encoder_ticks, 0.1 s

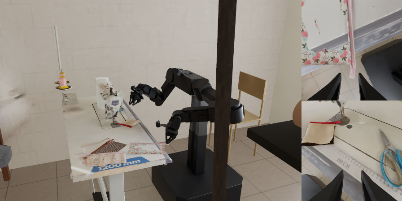R joints -7 41 3 -132 -52 -1 69, 480 -214 71, 69 45 -58, 55 -84 0, 30. L joints 65 -85 -80 123 83 14 -60, 437 351 23, 27 -14 -95, -42 -91 1, 29. Torso joints 160. Base. Camera 1058 1638 805, -35 -87 -34, -93 37 0
1965,2515,2085,552,1458,2036,2838,30,2790,1086,1134,3452,2995,2210,1360,29,160,0,0,2048

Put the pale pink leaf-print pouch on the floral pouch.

1965,2515,2085,552,1458,2036,2838,30,2815,1106,1154,3425,3003,2212,1333,0,160,0,0,2049
